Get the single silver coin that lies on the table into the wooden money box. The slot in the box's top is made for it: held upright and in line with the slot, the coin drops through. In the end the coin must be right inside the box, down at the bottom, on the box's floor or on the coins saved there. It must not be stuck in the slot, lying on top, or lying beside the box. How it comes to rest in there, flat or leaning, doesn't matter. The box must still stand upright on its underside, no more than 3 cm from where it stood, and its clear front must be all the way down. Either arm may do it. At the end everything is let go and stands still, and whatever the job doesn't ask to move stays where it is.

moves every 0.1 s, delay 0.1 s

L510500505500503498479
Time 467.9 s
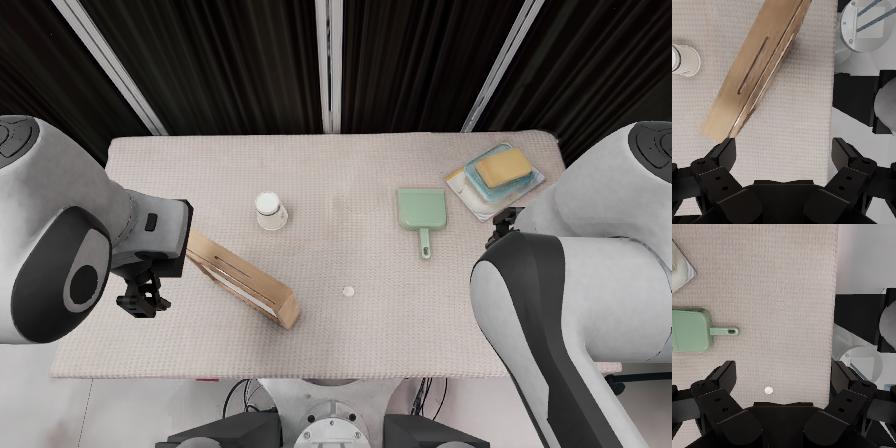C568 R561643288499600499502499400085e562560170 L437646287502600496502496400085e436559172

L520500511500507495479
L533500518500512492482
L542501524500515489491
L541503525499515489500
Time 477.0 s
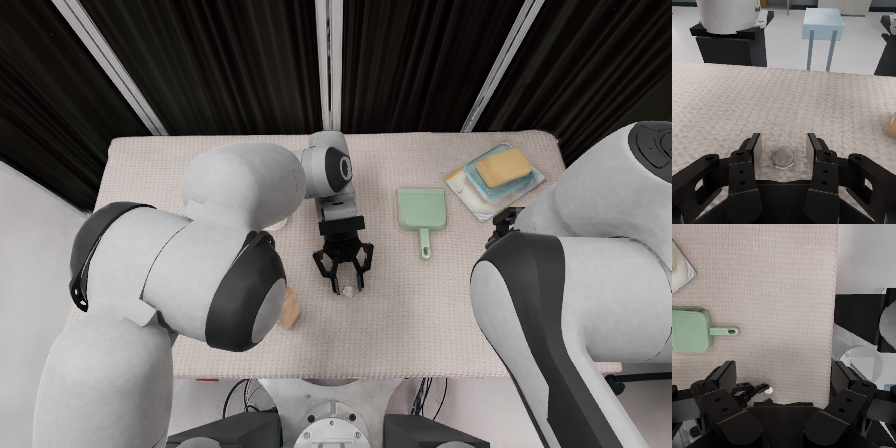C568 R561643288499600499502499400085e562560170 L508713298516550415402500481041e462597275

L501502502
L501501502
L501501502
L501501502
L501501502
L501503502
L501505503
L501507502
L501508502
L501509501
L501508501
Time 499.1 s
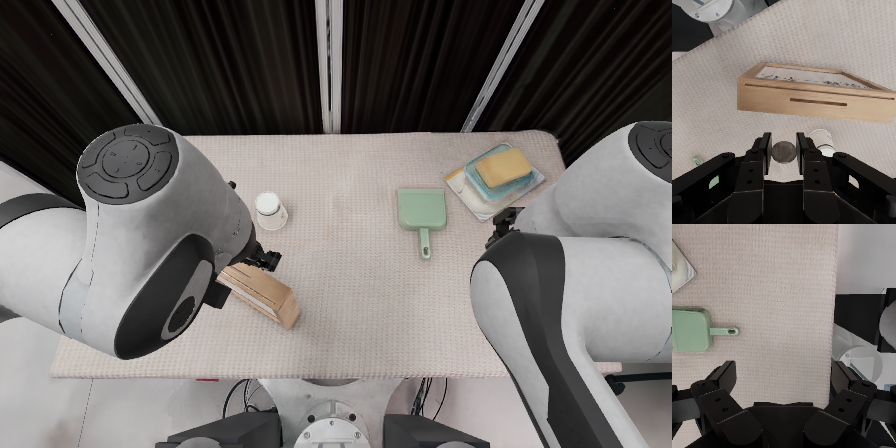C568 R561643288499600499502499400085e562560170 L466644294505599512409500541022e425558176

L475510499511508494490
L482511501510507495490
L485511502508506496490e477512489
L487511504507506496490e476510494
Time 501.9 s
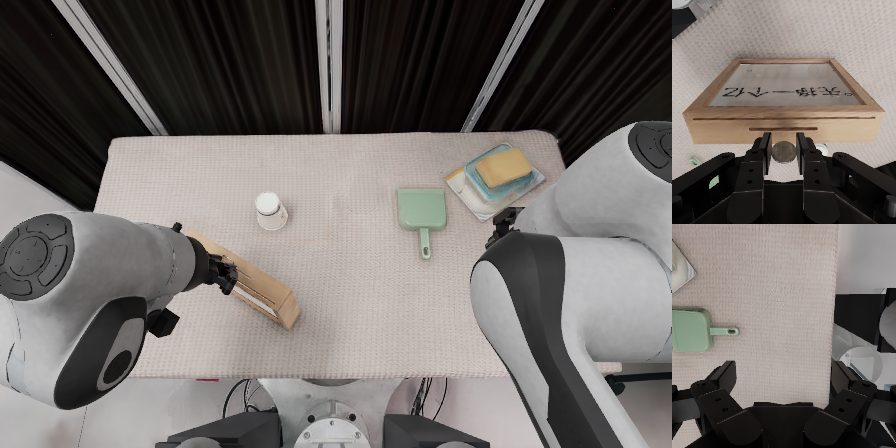C568 R561643288499600499502499400085e562560170 L455655293515595526414500550022e411565168

L499510500e493500506
L500508500
L501506500
L500505500
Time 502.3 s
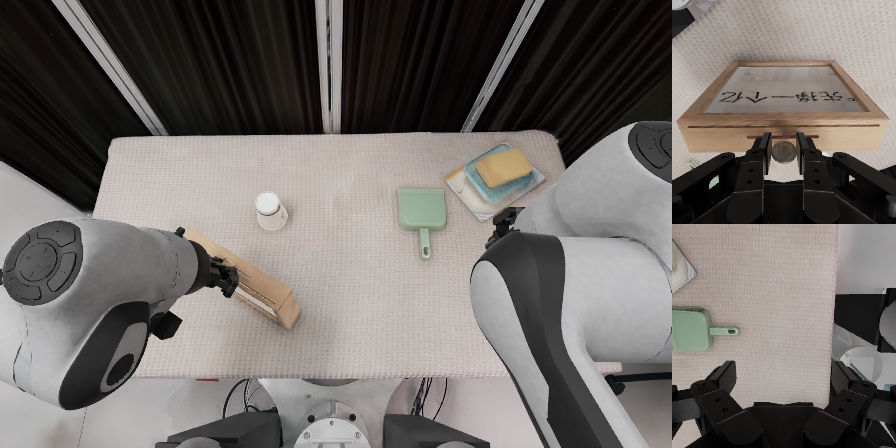C568 R561643288499600499502499400085e562560170 L454657293515595526414500550022e410565169

L500504501
L500503501
L499502501
hold
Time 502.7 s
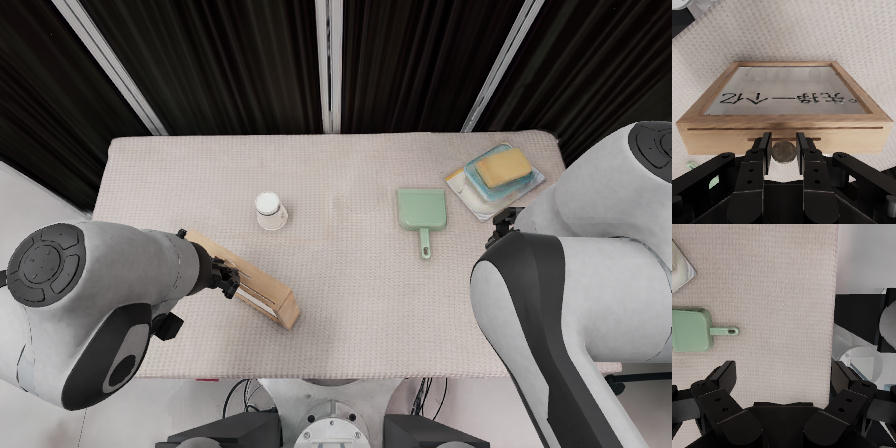C568 R561643288499600499502499400085e562560170 L454658293515595526414500550022e410565169

hold
hold
hold
hold
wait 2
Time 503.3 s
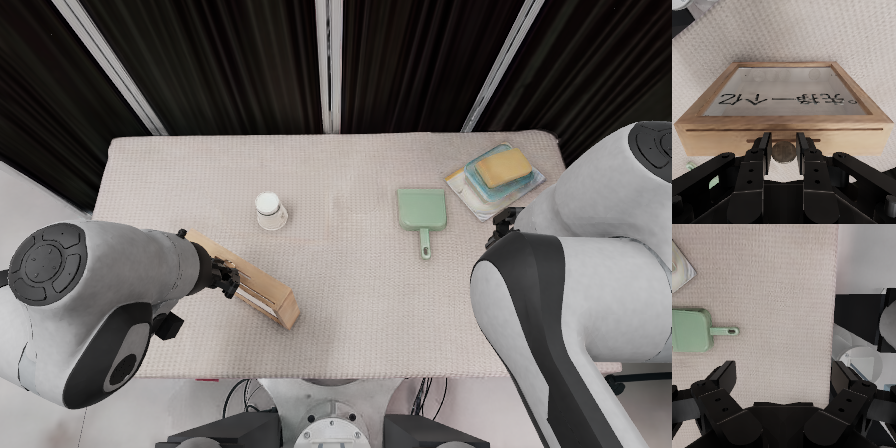C568 R561643288499600499502499400085e562560170 L454659293515596525414500550023e410564170

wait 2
L500500501
L500502501
L500505501
L500505500
L500504500e496500503
L500503499
L501502499
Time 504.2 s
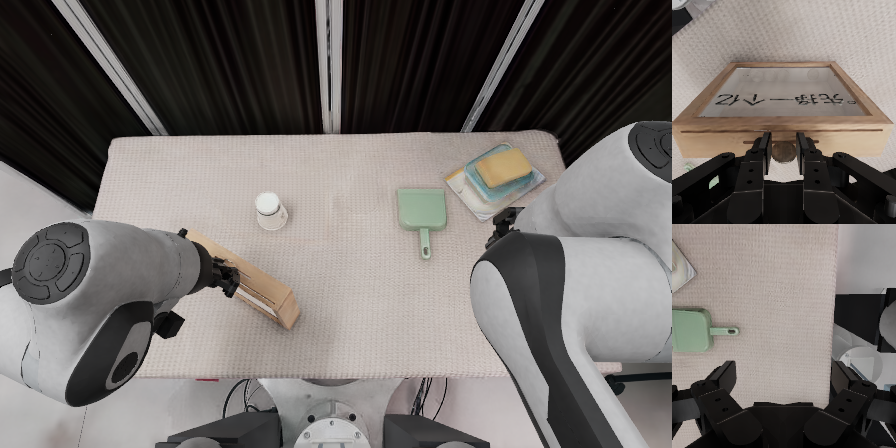C568 R561643288499600499502499400085e562560170 L454660294515596525414500550023e410564171

L502501499
L502500499
L502500499
hold
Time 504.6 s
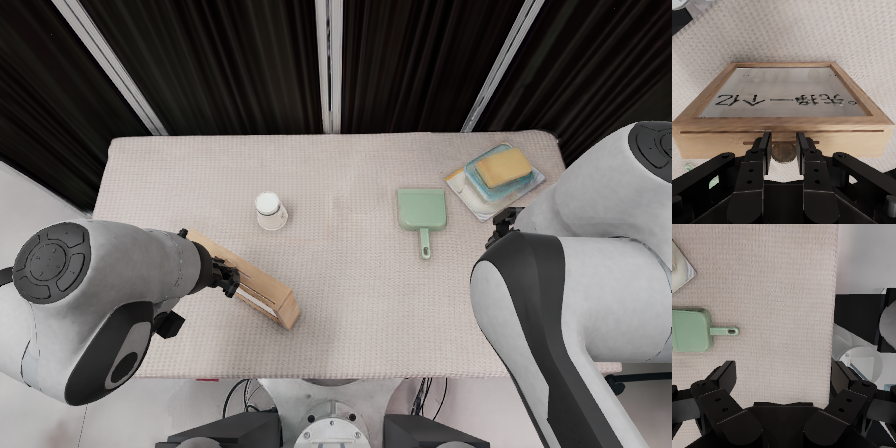C568 R561643288499600499502499400085e562560170 L454660294515596525414500550023e409564171

hold
hold
hold
L500500499501500500514
L500500499501500500513
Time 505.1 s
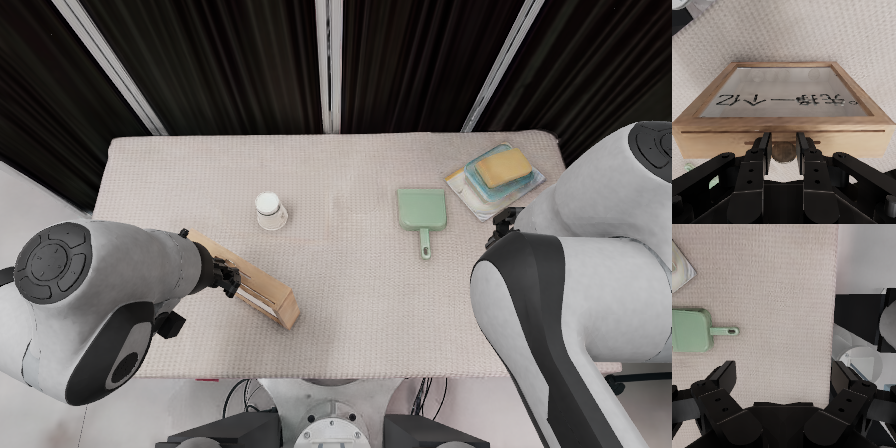C568 R561643288499600499502499400085e562560170 L454660294515596525414500550023e409564171

L500500499500500500513
L500500499500500500507
hold
hold
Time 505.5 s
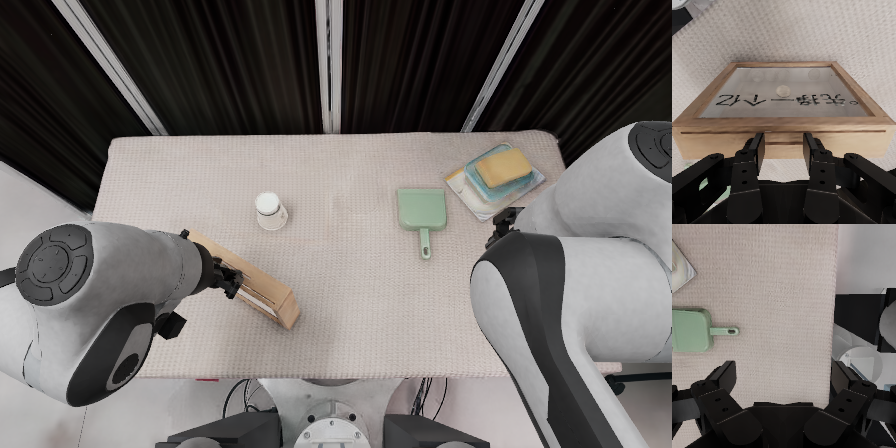C568 R561643288499600499502499400085e562560170 L454660294515596526414500550036e409564171

hold
hold
hold
hold
